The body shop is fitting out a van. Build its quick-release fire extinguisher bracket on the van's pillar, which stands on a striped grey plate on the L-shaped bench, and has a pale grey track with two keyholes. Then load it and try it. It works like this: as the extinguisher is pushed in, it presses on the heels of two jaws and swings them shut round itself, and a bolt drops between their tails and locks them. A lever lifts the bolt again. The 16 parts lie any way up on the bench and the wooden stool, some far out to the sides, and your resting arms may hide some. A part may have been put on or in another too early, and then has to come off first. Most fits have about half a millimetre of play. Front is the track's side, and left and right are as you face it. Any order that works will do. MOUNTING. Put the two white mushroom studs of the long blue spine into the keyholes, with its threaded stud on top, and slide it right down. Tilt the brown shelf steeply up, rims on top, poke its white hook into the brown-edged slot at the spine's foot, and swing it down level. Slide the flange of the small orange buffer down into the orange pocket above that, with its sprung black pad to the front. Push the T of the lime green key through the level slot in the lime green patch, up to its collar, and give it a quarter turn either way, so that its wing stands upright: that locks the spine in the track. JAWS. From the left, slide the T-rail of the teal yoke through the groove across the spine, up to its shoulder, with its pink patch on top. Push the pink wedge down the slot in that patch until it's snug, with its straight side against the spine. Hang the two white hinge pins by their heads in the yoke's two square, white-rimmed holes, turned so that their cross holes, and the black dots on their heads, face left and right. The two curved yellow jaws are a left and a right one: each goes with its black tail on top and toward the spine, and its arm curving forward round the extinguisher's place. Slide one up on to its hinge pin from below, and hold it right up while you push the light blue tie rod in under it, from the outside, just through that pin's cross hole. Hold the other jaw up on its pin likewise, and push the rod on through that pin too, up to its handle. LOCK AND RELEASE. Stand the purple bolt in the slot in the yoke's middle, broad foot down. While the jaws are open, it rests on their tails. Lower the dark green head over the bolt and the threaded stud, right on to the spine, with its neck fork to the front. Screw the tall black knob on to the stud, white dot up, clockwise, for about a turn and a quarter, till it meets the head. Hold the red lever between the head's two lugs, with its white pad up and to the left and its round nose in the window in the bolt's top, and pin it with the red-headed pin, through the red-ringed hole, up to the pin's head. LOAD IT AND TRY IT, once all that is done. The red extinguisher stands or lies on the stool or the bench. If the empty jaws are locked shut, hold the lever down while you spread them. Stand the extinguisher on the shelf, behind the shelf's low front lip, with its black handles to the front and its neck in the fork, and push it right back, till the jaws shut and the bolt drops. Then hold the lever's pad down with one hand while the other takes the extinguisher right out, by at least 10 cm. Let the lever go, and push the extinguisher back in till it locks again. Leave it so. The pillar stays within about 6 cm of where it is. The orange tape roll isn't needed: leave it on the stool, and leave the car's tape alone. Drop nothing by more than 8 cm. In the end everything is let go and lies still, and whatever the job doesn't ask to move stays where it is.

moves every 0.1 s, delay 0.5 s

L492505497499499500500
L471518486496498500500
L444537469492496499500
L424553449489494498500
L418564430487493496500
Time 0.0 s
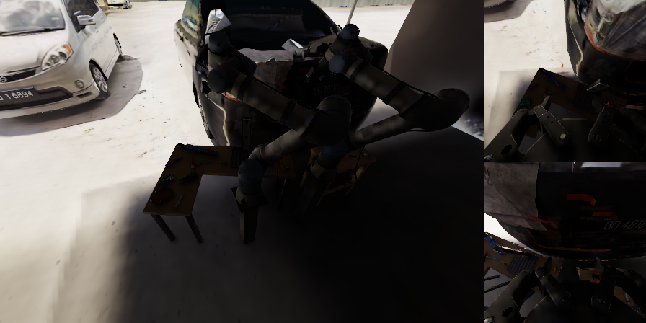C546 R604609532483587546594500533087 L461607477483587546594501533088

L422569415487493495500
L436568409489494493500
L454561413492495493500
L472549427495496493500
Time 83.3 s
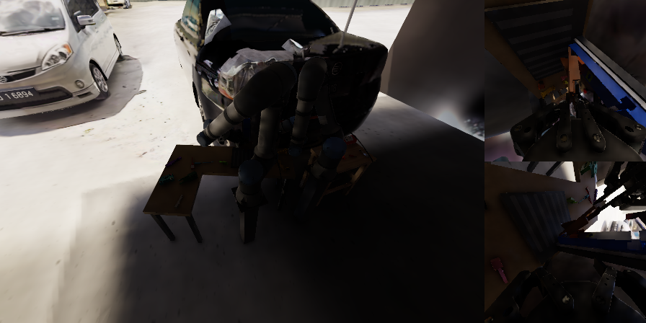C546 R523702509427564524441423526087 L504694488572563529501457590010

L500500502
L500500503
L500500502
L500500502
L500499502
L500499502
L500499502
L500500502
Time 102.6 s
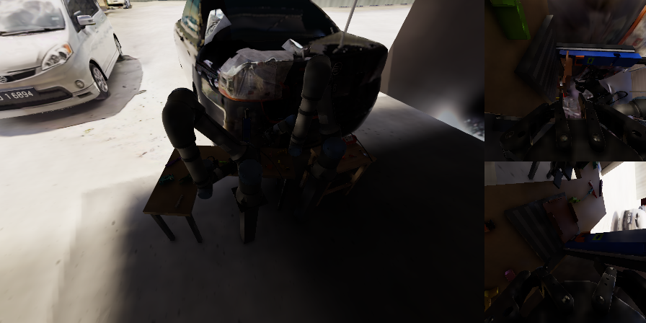C546 R522707505436574523440434545086 L494717466574506567500400510035

R513501485497518491500
R512499488499516493500
R511498491500513495500
R509497494501510496500
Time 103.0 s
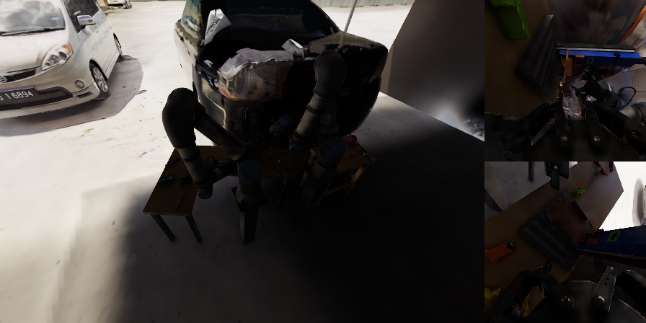C546 R524712498454585524445451568086 L494717466574506567500400510035

R506497496500506498500
R502498498500503499500
hold
hold
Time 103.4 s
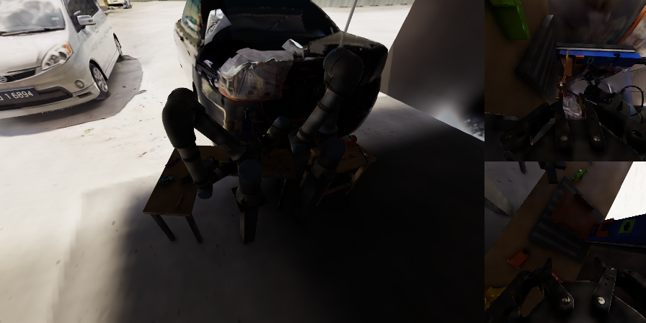C546 R529712493470591530457459580086 L494717466574506567500400510035

hold
hold
R499501498499501499500
R500507494496506497500
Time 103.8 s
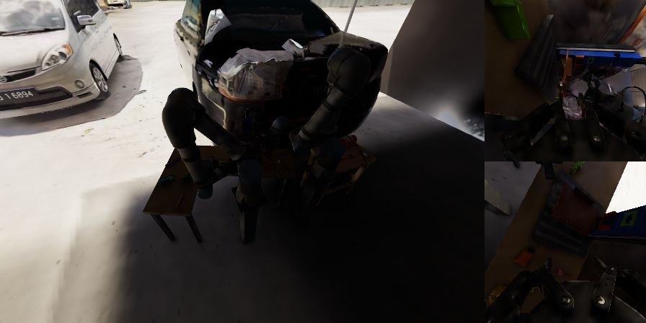C546 R531712492475591532462460583086 L494717466574506567500400510035

R502514488491512495500
R505519481487518492500
R508521477484523489500
R510519473483528487500
R513517472484531485500
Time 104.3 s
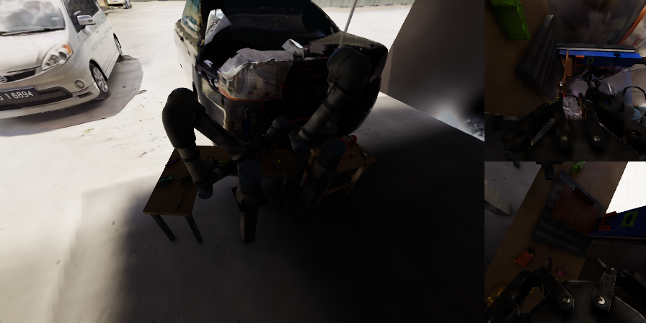C546 R531712491476592532462461584086 L494717466574506567500400510035

R514511471486531484500
R514507473488530483500
R512502476490527485500
R510500481493522487500
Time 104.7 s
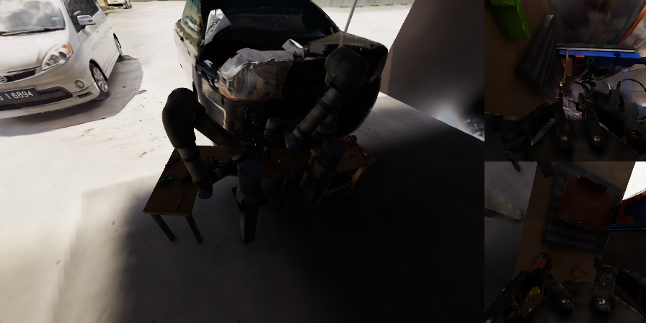C546 R533718484492598520480479596086 L494717466574506567500400510035

R506499488496513492500
R503500495498506496500
hold
hold
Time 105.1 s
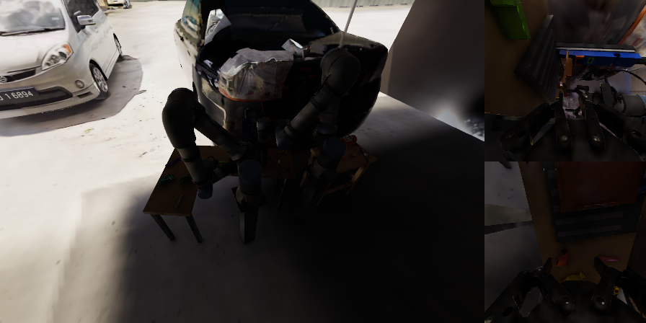C546 R538722474516599501516497599086 L494717466574506567500400510035

hold
hold
R502509499
R505527498
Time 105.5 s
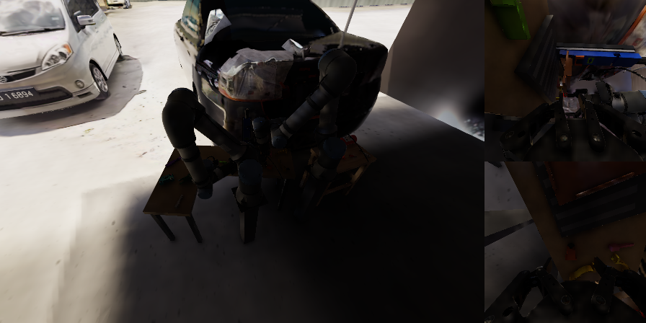C546 R539722470525597492531500595086 L494717466574506567500400510035

R510543497501499500500
R511540497
R507521498
R502505499
hold
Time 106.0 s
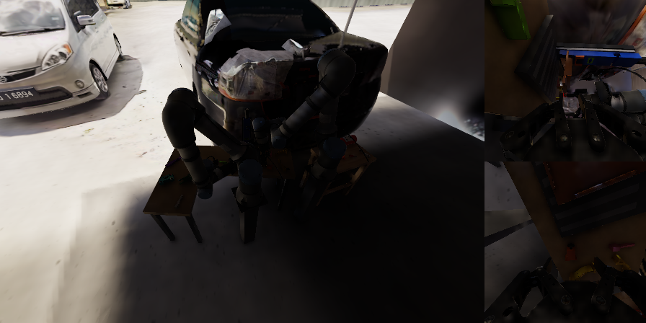C546 R540724470525597492532500595086 L494717466574506567500400510035

hold
hold
hold
R500500500500500500460
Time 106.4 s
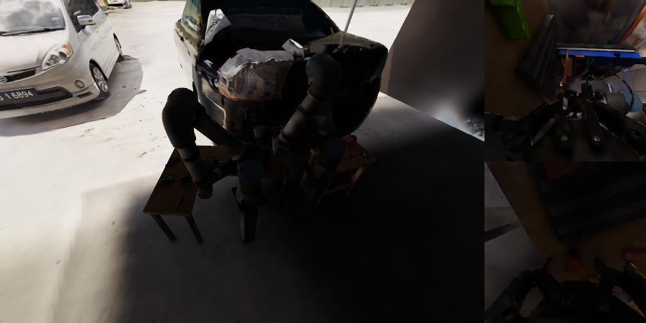C546 R543735469525597493531499595086 L494717466574506567500400510035

R501500500500500500460
R501500500500500500460
R501500500500500500460
R499500500500500500460
R499500500500500500460
R499500500500500500469
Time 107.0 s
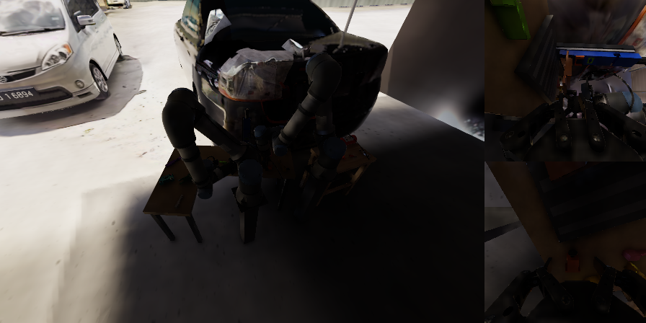C546 R543735469525597493531499595078 L494717466574506567500400510035

R500500500500500500476
R500500500500500500476
R500500500500500500476
hold
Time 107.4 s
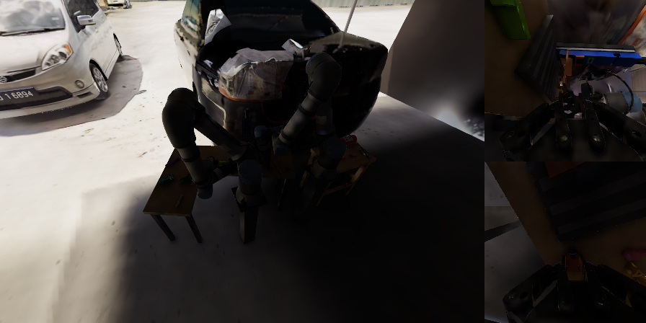C546 R543735469525597493531499595027 L494717466574506567500400510035

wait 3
R500488500
R501476500499500501490
R500466500
R500467500
R499479500
R499491500
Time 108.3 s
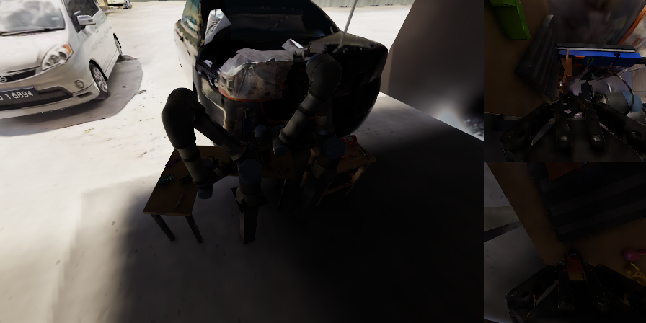C546 R543735469525597493531499595024 L494717466574506567500400510035

hold
hold
hold
hold
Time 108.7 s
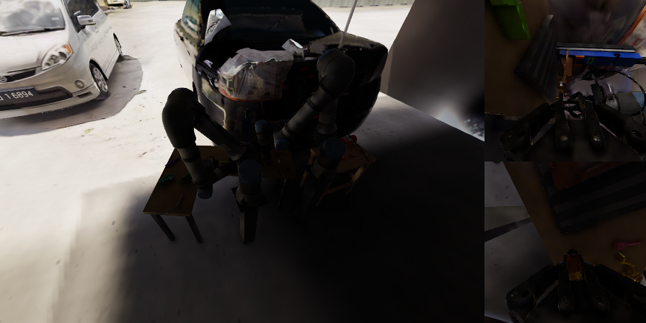C546 R543724469524597492531500595024 L494717466574506567500400510035

R500500500495478502490
R500500500489456503490
R500500500485440505490
R501499500485440505490
R501500500485441505490
R500499500485440505490
R500500500485440505490
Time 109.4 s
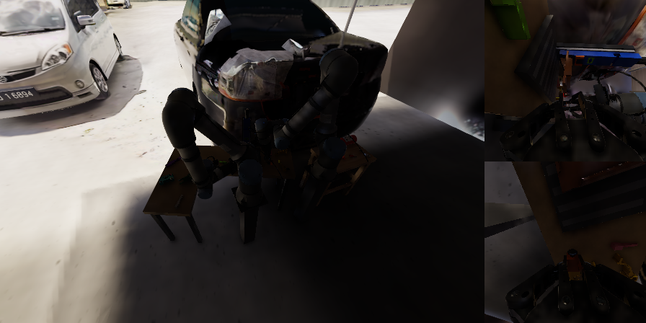C546 R543723469524597492517504598024 L494717466574506567500400510035

R500500500485440505490
R500500500491462503490
R500499500496484501490
hold
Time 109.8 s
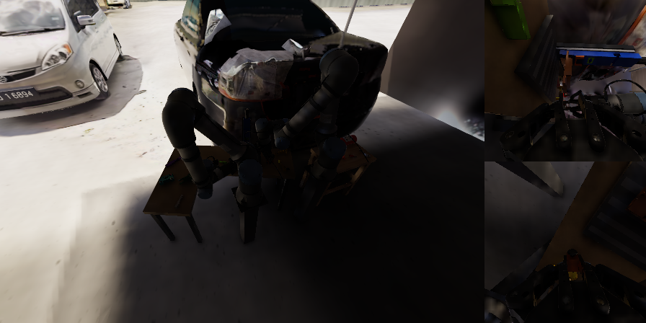C546 R543723469524597492444520580024 L494717466574506567500400510035

hold
hold
R485487508503497503490
R454457527507490508490
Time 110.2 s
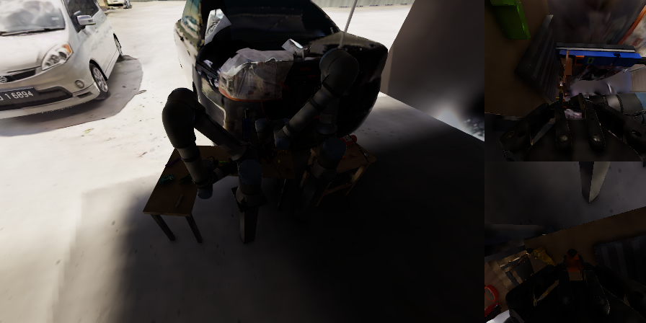C546 R543723469524597492408526529024 L494717466574506567500400510035

R430426545512484512490
R438426543511486511490
R469458523507493506490
R493488506
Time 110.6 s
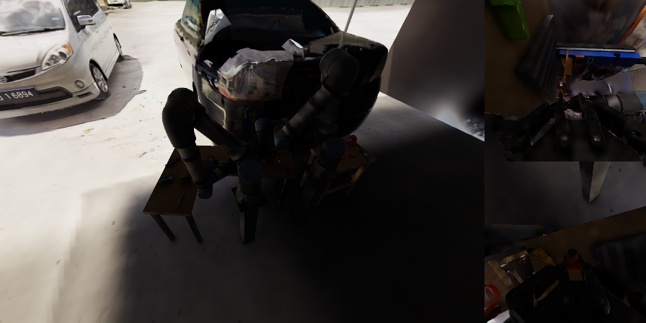C546 R542723469524597492408526529024 L494717466574506567500400510035

hold
hold
hold
hold
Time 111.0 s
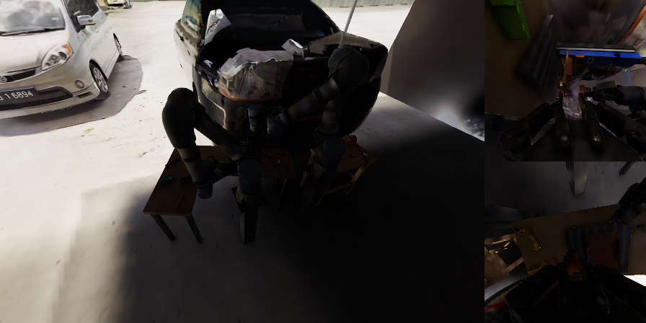C546 R521699483512599508402510516024 L494717466574506567500400510035

R480503515504495503490
R442508543512487508490
R428510555516485509490
R454507537511490506490
R487502511504497502490
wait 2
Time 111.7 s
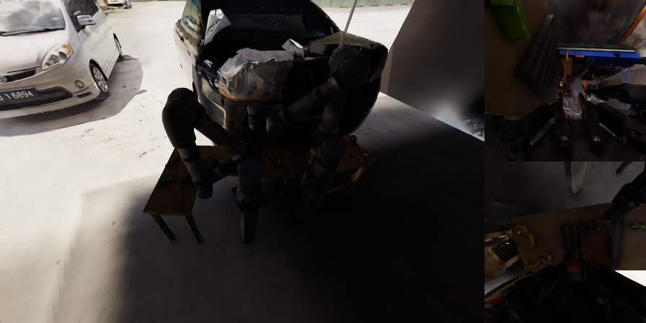C546 R517700486509599512401507512024 L494717466574506567500400510035

hold
hold
R500501501
R500503503501500500490
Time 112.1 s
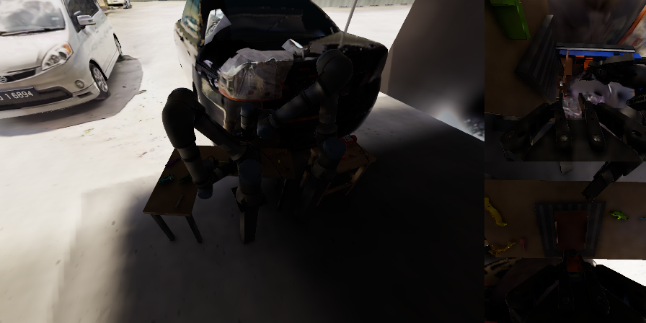C546 R502702497500597524400500502024 L494717466574506567500400510035

R500504504
R501504503
R501502501
hold
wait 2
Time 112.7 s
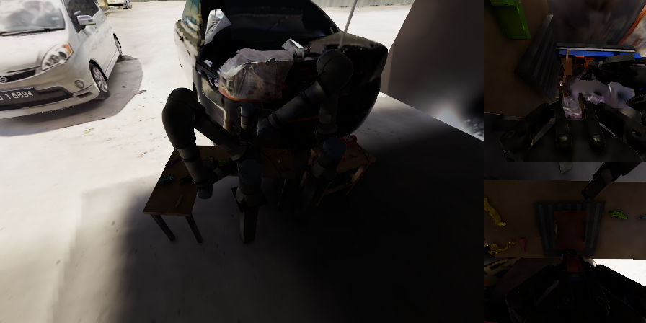C546 R502702498500597524400499502024 L494717466574506567500400510035

R500502500
R500503500
R500503500
R500503500
R500503500
R500503500
R501503500501500500490
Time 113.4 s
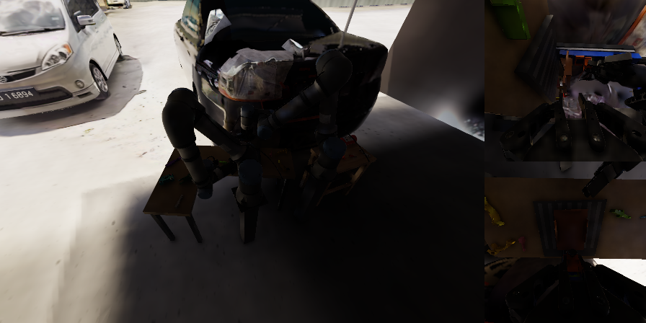C546 R502703498500597525400499502024 L494717466574506567500400510035

R500503500
R500502500
R500502500
R500502499
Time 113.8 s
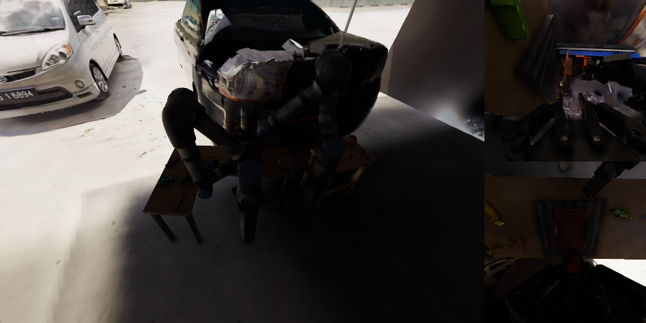C546 R502704498500597525400499502024 L494717466574506567500400510035

R500503499
R500503500
R500503500
R500502500
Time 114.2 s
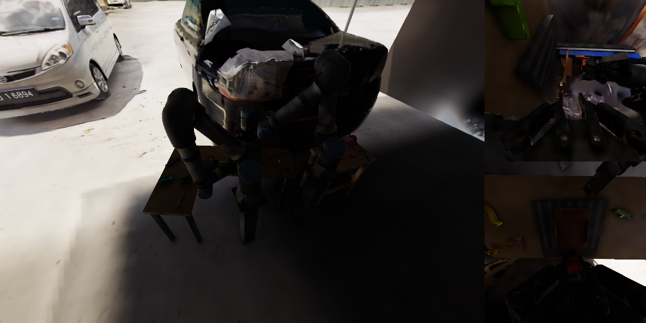C546 R502705498500597526400499502024 L494717466574506567500400510035

R500502499
R500503499
R500503500
R499503500
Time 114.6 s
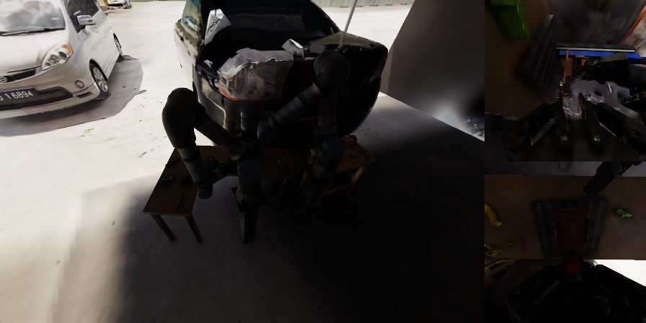C546 R503706498500597526400499502024 L494717466574506567500400510035

R499503500
R499503500
R500503499
R500503499
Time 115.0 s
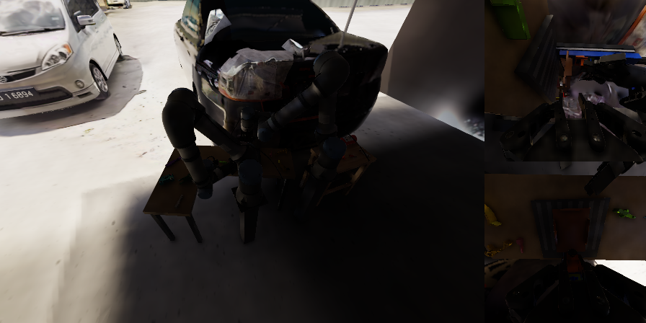C546 R503706498500597526400499502024 L494717466574506567500400510035

R500503499
R499503500
R500503500
R500503500
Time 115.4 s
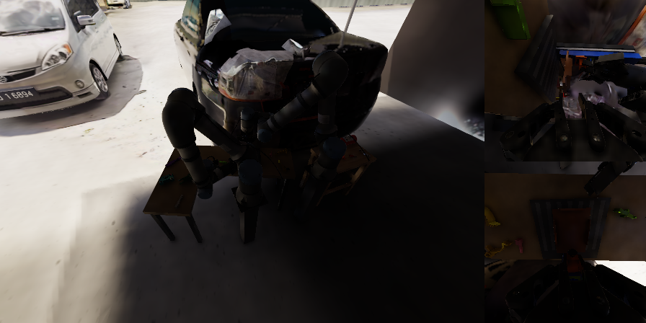C546 R502707498500597526400499502024 L494717466574506567500400510035

R500503499
R500502499
R500502499
R500502500
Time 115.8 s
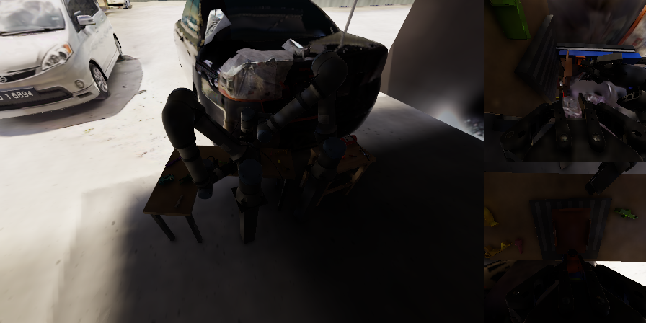C546 R502708498500597526400499502024 L494717466574506567500400510035

R499502500
R499502500
R500502499
R500502499501501500490
